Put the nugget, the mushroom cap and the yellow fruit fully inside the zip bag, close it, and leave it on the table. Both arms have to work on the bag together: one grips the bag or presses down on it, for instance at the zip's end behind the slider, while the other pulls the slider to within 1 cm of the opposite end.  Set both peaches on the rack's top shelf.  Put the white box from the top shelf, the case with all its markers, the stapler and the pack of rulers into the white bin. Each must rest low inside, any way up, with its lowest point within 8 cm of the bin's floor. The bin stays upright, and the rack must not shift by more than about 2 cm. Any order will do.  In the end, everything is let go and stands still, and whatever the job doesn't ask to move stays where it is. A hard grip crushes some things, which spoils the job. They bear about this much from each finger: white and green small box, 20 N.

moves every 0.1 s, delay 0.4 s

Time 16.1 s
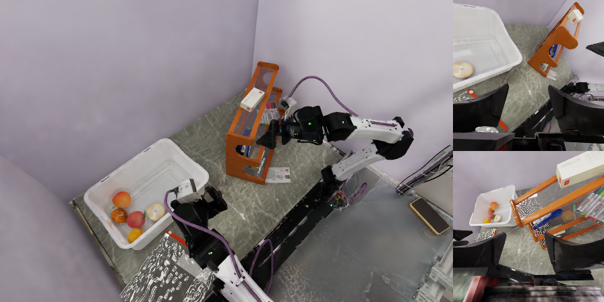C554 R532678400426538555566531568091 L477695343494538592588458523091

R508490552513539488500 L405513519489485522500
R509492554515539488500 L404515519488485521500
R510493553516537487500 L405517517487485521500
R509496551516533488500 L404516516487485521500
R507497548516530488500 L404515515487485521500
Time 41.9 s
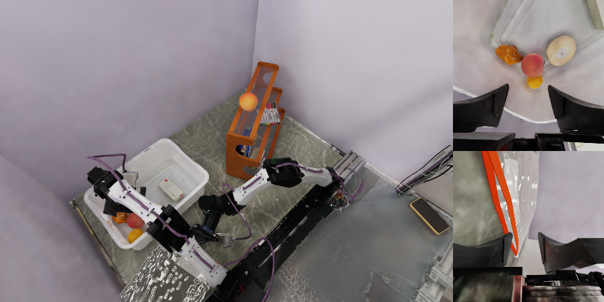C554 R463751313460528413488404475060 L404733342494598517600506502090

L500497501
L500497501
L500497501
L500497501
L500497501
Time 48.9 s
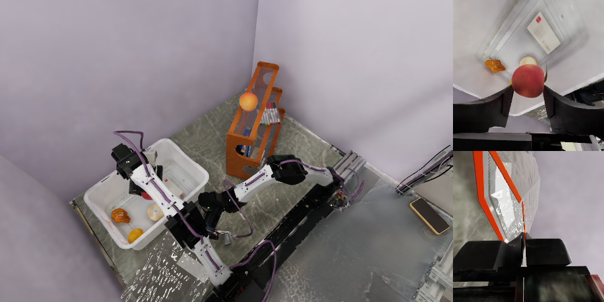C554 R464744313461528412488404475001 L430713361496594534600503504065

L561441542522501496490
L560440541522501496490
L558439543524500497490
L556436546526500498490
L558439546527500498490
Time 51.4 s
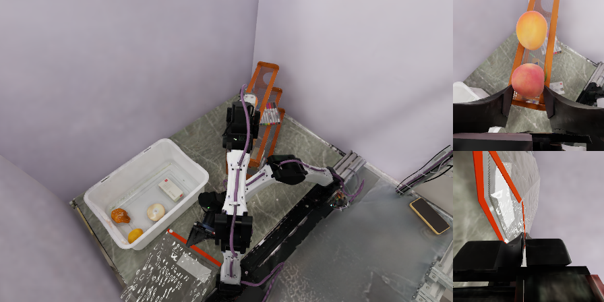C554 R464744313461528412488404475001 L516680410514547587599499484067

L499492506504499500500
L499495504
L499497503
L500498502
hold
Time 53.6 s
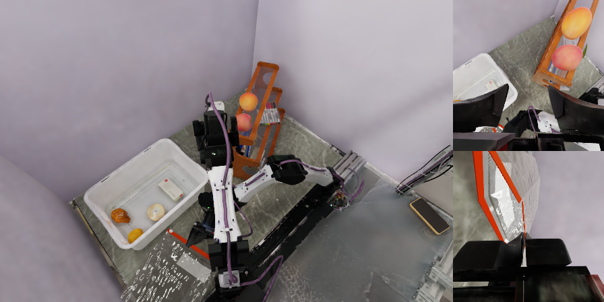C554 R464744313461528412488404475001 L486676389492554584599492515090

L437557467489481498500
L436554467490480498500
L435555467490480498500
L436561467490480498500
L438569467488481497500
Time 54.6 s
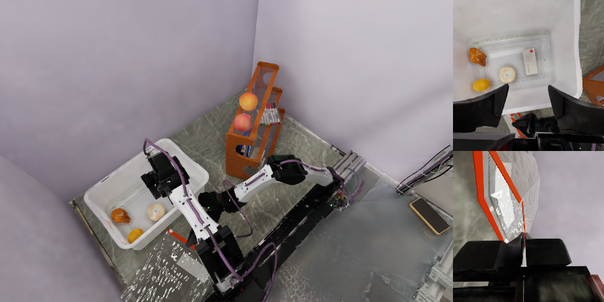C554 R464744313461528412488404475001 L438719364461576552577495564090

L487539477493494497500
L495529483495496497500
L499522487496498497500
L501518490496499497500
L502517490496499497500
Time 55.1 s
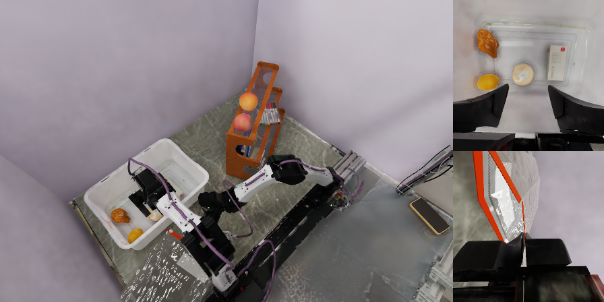C554 R464744313461528412488404475001 L427734355456580541567499575090

L503518489495499496500
L503518489495499496500
L503517490496499496500
L503513492496500497500
L503507495
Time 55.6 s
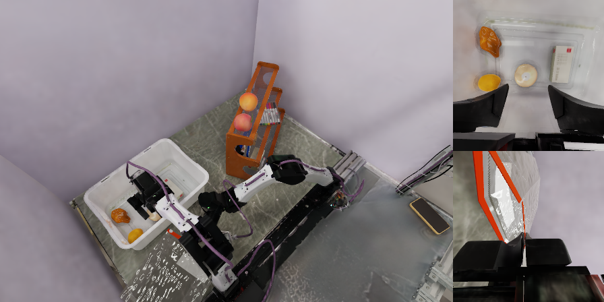C554 R464744313461528412488404475001 L425735354455579540566499575090

L502501499
hold
hold
hold
hold
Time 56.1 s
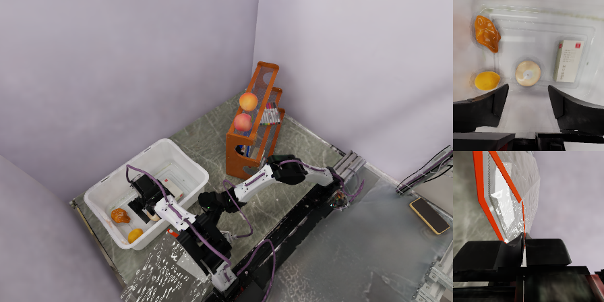C554 R464744313461528412488404475001 L426739352457582537565499576090

hold
hold
hold
L500498501
L500498501
L499498501
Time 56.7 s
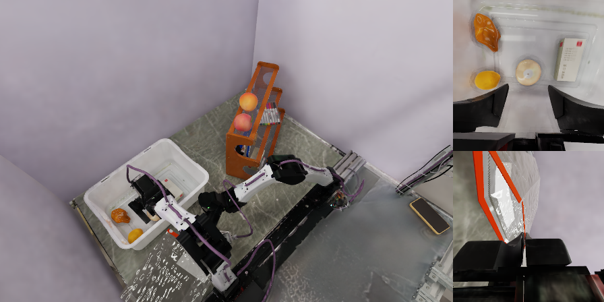C554 R464744313461528412488404475001 L426740351457583536565500576090

L499498501
L499498501
L500498502
L500498502
L499498501
L494509505502500502500
L489519510503500503500
L487531512503500502500
L488542511
L491541507
L492533506501500501500
L493524506502500501500
L493520505501500501500
L495515503
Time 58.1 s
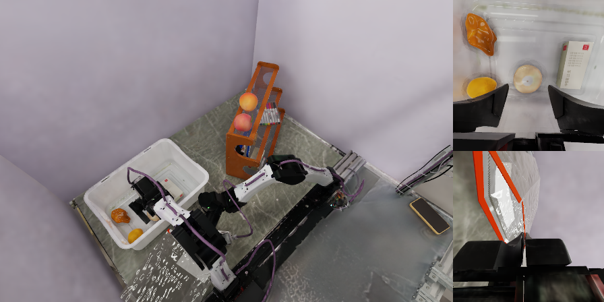C554 R464744313461528412488404475001 L424750353458583536565500576090

L497512501
L498508500501500500466
L498506500501500500466
L498506500501500500474
L499507499501500500488
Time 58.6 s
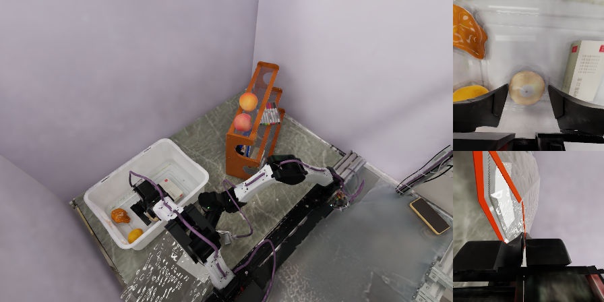C554 R464744313461528412488404475001 L423756355458583536565500576090

L504496494500500499488
L511486488498499497488
L514472485497499496490
L517459483497499496490
L512446488
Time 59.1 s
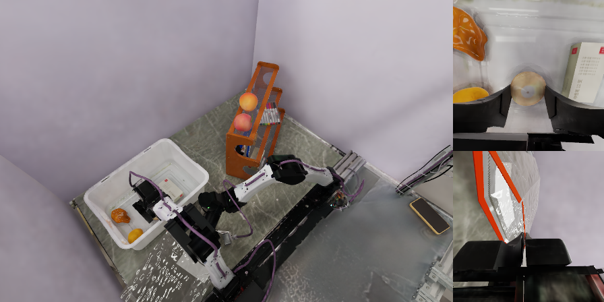C554 R464744313461528412488404475001 L422756356456582537565500576068

L506438494502499501490
L500442500503499502490
L500452501503499502490
L501468499
L503478498
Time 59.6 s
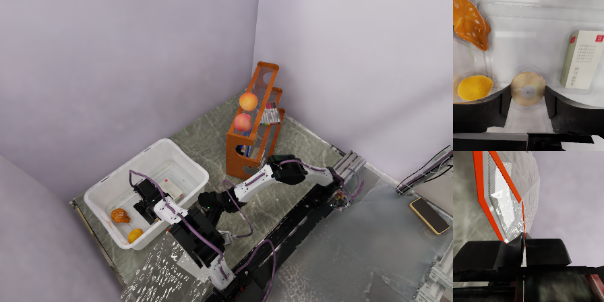C554 R464744313461528412488404475001 L425747352459584535566501576068

L503482498
L502482499
L501481500503499502490
L500480501503499502490
L500481501503499502490
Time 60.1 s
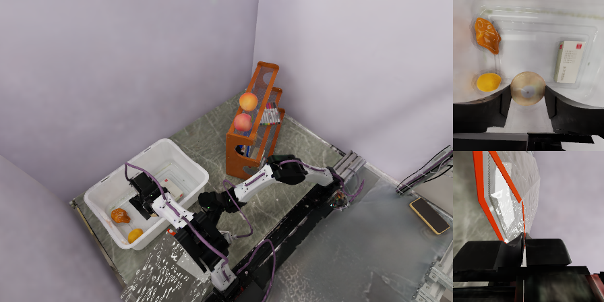C554 R464744313461528412488404475001 L425739352459584535566501575068

L499485502503499502490
L500494501
hold
L501505500
L501505500
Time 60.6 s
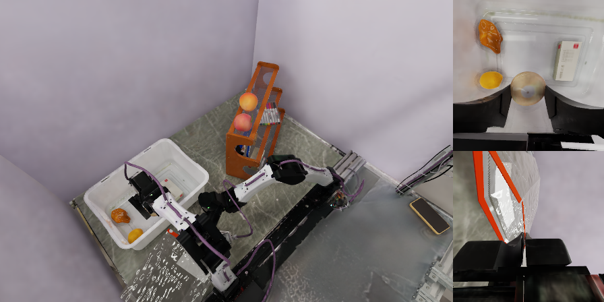C554 R464744313461528412488404475001 L425734352457582537565500576068

L501505499
L501505500
L501505500
L501504499
L501504499
L501504500
L501504499
L501504500
L501504499
L500504500
L500503500
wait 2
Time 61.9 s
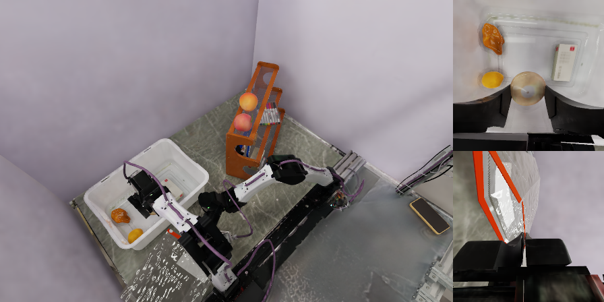C554 R464744313461528412488404475001 L425734352456582537565500576068

R508488505499501499500 L504489499503498493490
R517476510497502498500 L509476497508495487490
R527460517498503498500 L512450492515491481490
R530441521498503502500 L511427489521487478490
R530427528499502505500 L517410483526484477490
R531427534500502506500 L525400478528483477490
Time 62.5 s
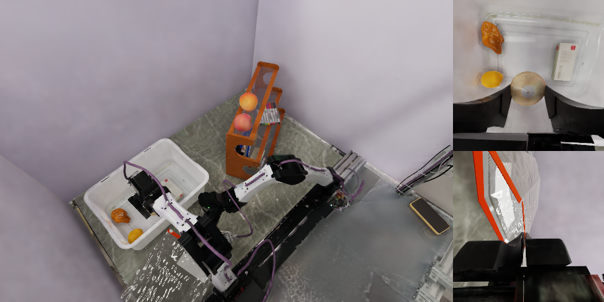C554 R466745313461529413485404475001 L426734352459583537564497577068

R532434542499501500500 L535399473529484476490
R533442544498500496500 L540401471529484476490
R529452543494505489500 L542407470529485475490
R527460541492511484500 L544410470529485475490
R526470538489518478500 L542412471529486476490
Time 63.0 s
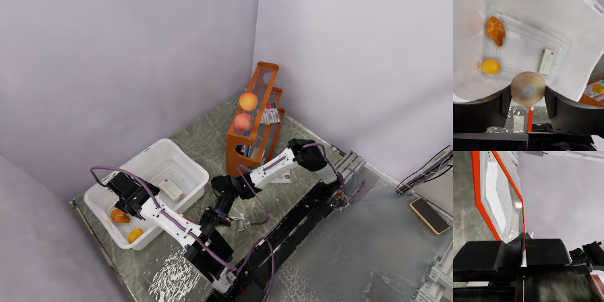C554 R477717323456524414491403477001 L426707345467579551542464583068

R523475537486525474500 L540413473528487478490
R521478539485529471500 L537422477526489482490
R520480541485532470500 L535432480523491485490
R518482542485533470500 L530450485518494489490
R517484542485534471500 L525460489514496493490
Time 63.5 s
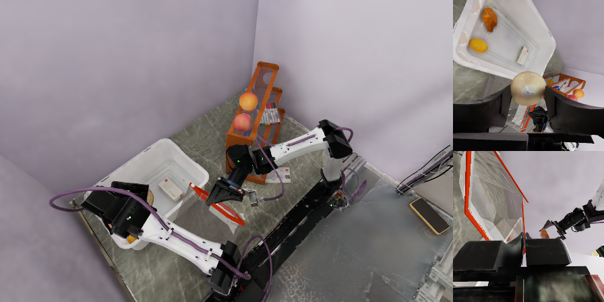C554 R487693337446521418481403488001 L432675333469566568512432572068

R514480540485534474500 L521473494509499496490
R513474538486534478500 L519480498507501498490
R512476531486534482500 L517484499505502499490
R511480524487534485500 L515486500504502500490
R513486518486534486500 L514486499504502501490
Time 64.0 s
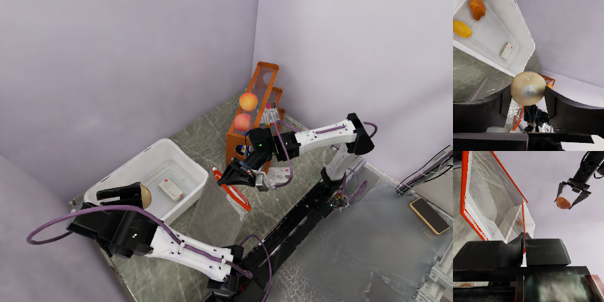C554 R495681349427526437456411515001 L436659326466557575495419559068

R514487514485535487500 L513485499504502501490
R515484515483536489500 L511487499504502501490
R516479516482537491500 L509490499503501501490
R516477515480535493500 L506495500
R515477513479533494500 L502499500
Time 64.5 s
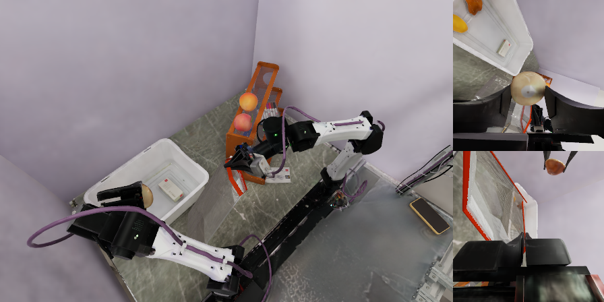C554 R500671356413531463454423544001 L438658326468556576494418557068

R510484511477530493500 L499502500
R506492509476528492500 L497503500
R501501507475525491500 L497504500
R499507505474523490500 L497504500
R497508504473521492500 L497504500
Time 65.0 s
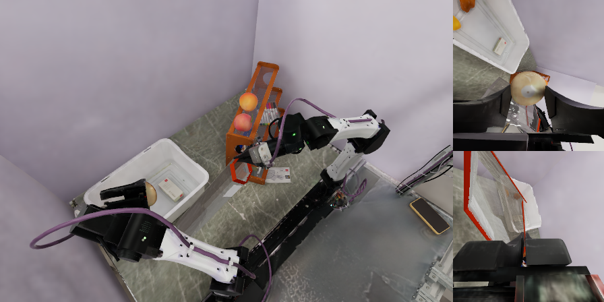C554 R507658359406531488471439574001 L441654326468553579496416555068

R496506503472519493500 L497503500
R493506505471519495500 L497503500
R491505506470518496500 L497503500
R486505508470519498500 L497503500
R482505511469519500500 L497503500
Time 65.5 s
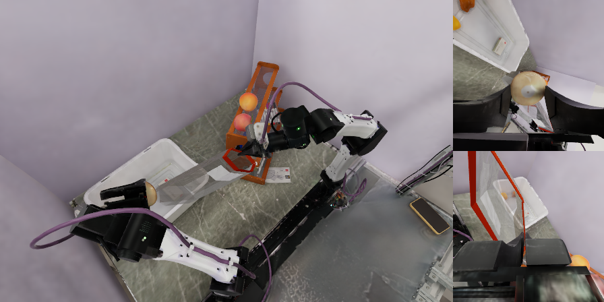C554 R509655360406535500488467594001 L441654326468553579496416555068

R476503511468519503500 L497503500
R472501511468518506500 L497502500
R464495512469518512500 L497501500
R456490513469518518500 L498500500
R450490516473517524500
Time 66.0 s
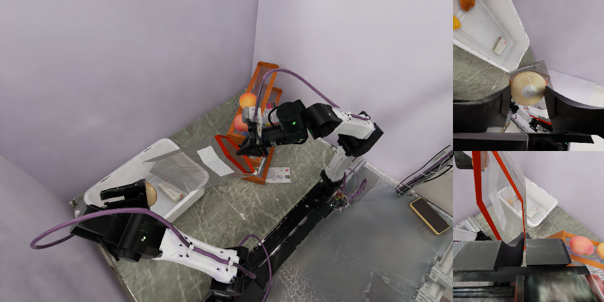C554 R507655362408538506507501600001 L441655326468553578496416555068

R447490521477518529500
R453492523483518531500
R463487524488517532500
R476486521492514527500
R485485519495511522500
